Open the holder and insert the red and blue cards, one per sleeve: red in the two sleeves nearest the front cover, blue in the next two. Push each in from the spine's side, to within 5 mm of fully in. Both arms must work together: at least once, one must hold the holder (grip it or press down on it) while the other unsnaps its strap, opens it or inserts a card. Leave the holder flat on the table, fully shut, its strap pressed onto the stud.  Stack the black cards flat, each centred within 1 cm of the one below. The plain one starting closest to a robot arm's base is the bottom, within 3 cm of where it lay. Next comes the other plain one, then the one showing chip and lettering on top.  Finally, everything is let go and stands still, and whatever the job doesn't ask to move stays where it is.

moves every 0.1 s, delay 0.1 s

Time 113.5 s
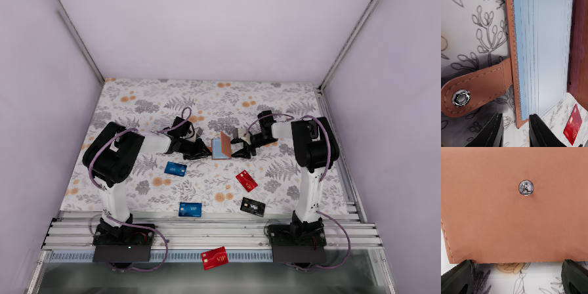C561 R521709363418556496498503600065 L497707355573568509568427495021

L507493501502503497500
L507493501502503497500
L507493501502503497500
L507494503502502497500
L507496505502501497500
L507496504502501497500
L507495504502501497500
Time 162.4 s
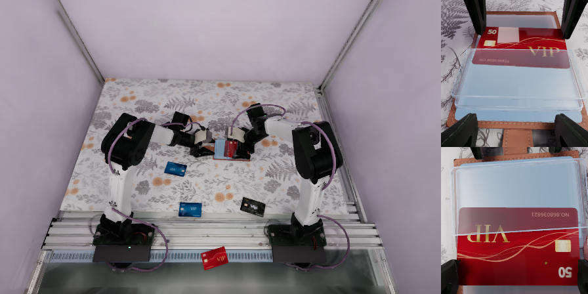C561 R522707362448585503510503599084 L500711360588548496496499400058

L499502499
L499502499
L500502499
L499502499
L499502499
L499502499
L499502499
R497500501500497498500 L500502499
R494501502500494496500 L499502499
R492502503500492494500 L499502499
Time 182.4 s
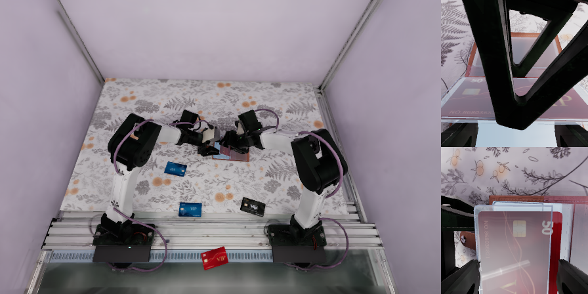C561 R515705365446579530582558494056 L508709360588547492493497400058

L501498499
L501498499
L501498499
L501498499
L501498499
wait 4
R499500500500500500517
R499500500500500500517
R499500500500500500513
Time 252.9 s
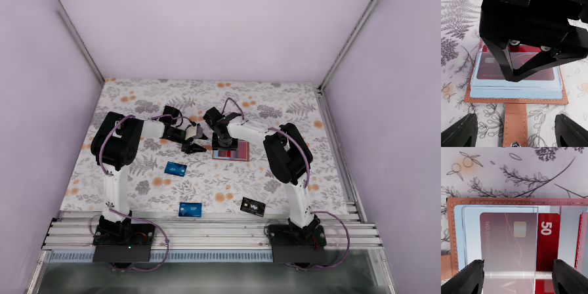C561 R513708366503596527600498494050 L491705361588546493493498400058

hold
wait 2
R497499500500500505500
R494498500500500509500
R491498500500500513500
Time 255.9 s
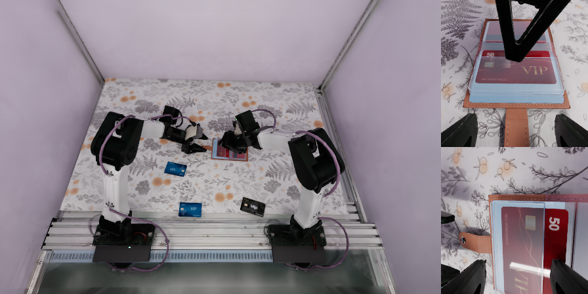C561 R513705365446579529581558494049 L491705361588546493493498400058

R502500502
R502500502
R501500502
hold
R500502501500500492500
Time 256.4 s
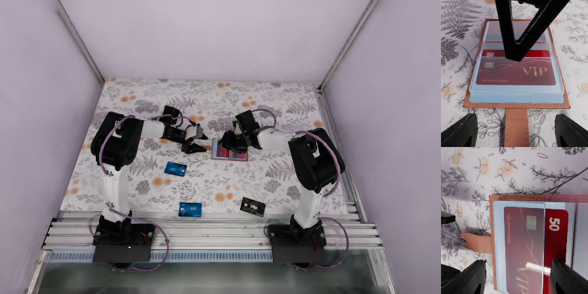C561 R513705365446579530581558494048 L491705361588546493493498400058

R498504501500500486500
R497506501499500480500
R498512498498499476500
R503521494495500473500
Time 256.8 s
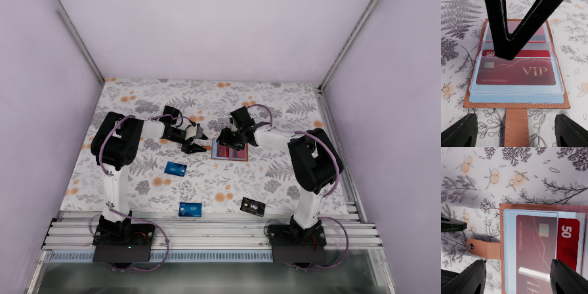C561 R510701367454582533586550496048 L491705361588546493493498400058

R509529491493501470500
R511530490493501469500
R512528491494501468500
R512525492494501468500
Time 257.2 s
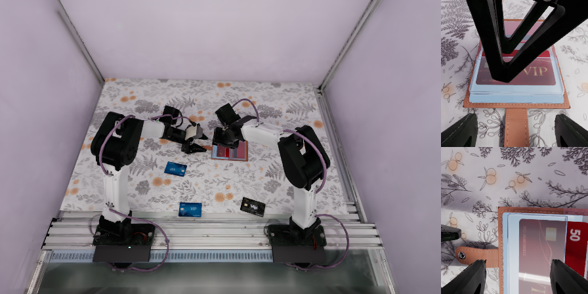C561 R507703368473591532595530495048 L491705361588546493493498400058

R513524492494501468500
R515522491495502475500
R518520490495502482500
R520518490495502487500
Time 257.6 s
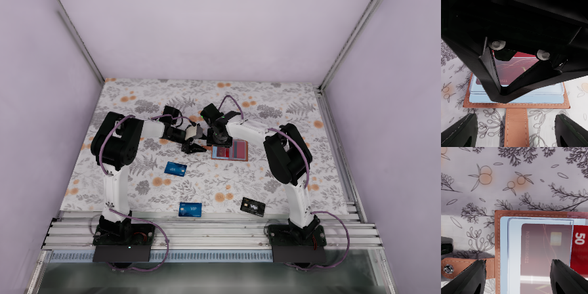C561 R505705368492595531599510496048 L491705361588546493493498400058

R516515493496502491500
R512515494496501493500
R511514495497501494500
R509514496497501495500
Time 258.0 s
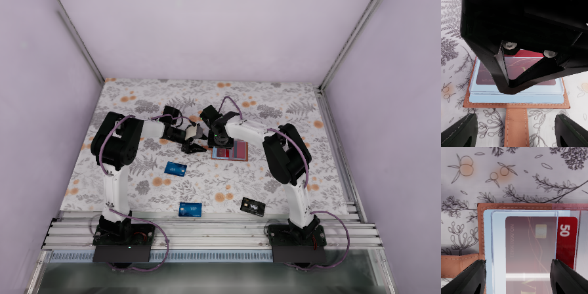C561 R507706367497596529600504495048 L491705361588546493493498400058

R507511497497501496500
R504506498498500498500
R503503499
R502503499
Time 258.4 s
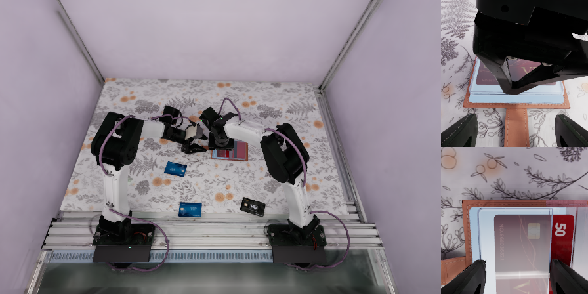C561 R509708366500596528600501494048 L491705361588546493493498400058

R502503499
R502503498
R501503498
R501502498
R501502498
R501502499
R501502499
R500502499
R500502499
R500502499
R501502499
R500502499
R501502499
R501502499500500499522
R501502499500500499522
R499502498499500500515
R493503500500499503500
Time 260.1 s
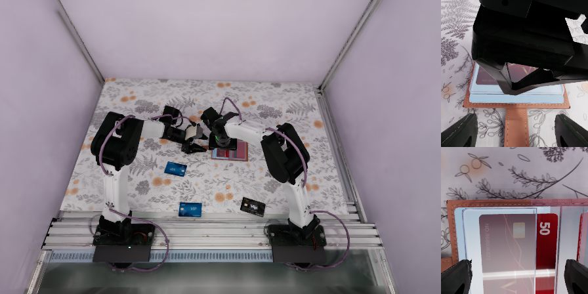C561 R511708366504596527600497494069 L491705361588546493493498400058

R493503500500499503500
R493503500500499503500
R493495500500499503500
R493487500500499503500
R493479500500499503500
R493472500500499503500
R491472502501500504500
R489475504502500505500
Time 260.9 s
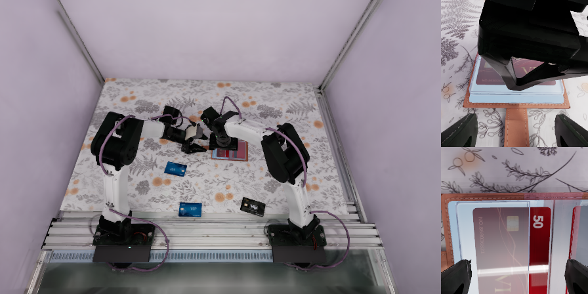C561 R512707365506597525600495494070 L491705361588546493493498400058

R489479504503500506500
R489481504503500506500
R489481505503500506500
R489482505503500506500
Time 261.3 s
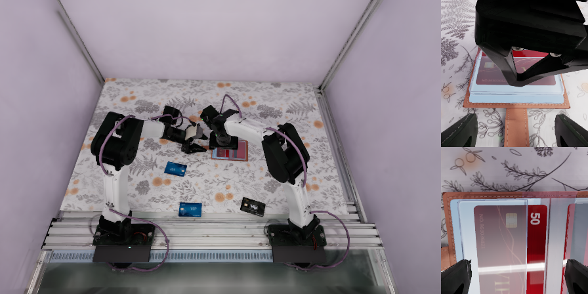C561 R512706365507597524600494494070 L491705361588546493493498400058

R489482505503500506500
R491485504503500505500
R494487502503500504500
R496489502503500503500
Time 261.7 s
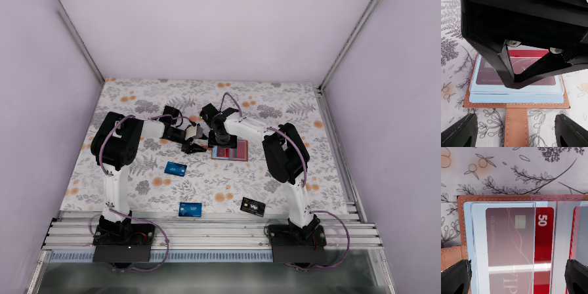C561 R510704365504597524600497494070 L491705361588546493493498400058

R496490502503500503500
R497494502
R498500501
R499503500
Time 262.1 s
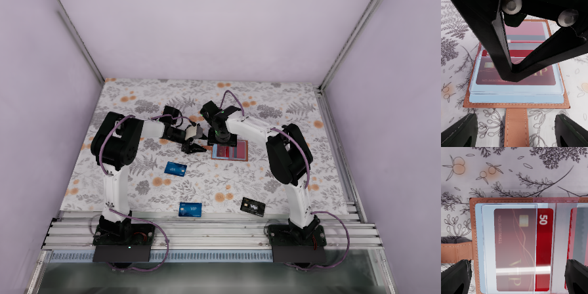C561 R510700366502596527600500494070 L491705361588546493493498400058

R500504499
R500504499
R501505499
R502505498
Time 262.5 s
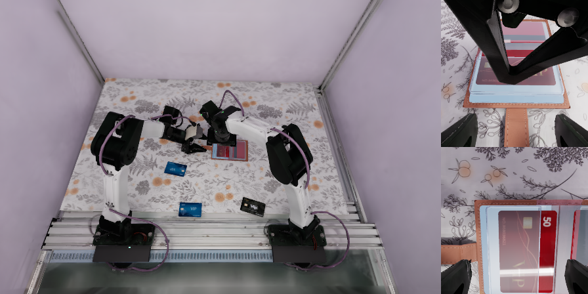C561 R509700366501596528600501494070 L491705361588546493493498400058

R502505498
R502504498
R502503499
R501502499
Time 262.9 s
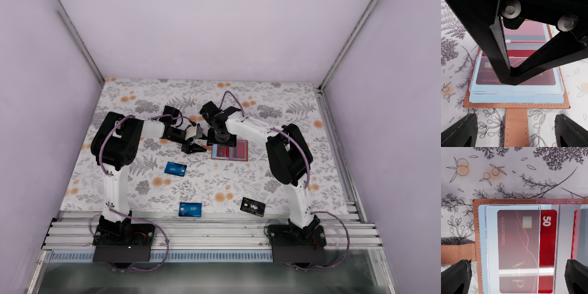C561 R509701366501596528600501494070 L491705361588546493493498400058

R501502499
R501507499
R502513499
R501512499
R501513500500499501500
R499512502
R500514502
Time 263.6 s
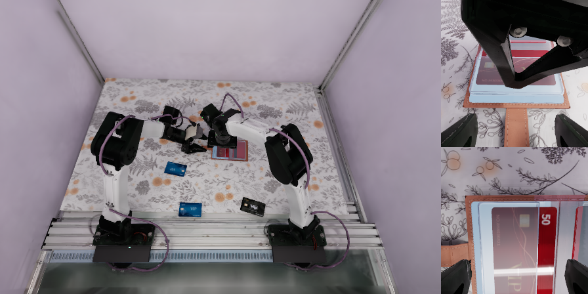C561 R510704365501596527600500494070 L491705361588546493493498400058

R499509503
R499506504
R499505503
R500507502
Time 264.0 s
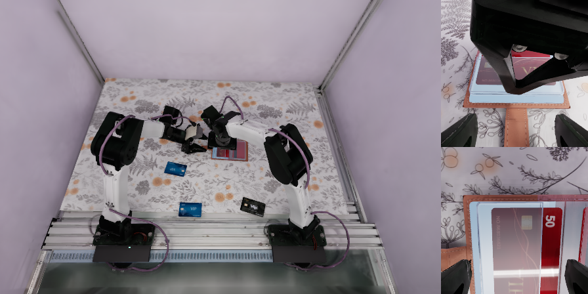C561 R509705365500596528600502494070 L491705361588546493493498400058

R501509501
R502511501
R502512500
R501512501
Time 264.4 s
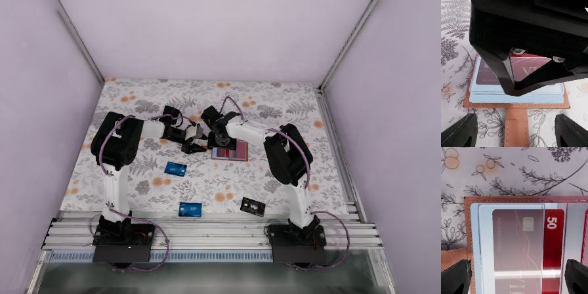C561 R509706365500596528600502494070 L491705361588546493493498400058

R501512501
R501511501
R502511501
R502511500
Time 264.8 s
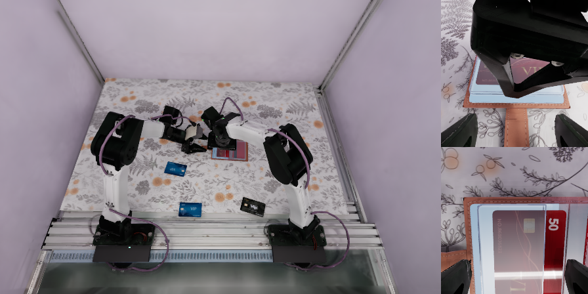C561 R509706366499596529600503494070 L491705361588546493493498400058

R502510500
R502510500
R502507500
R502503501
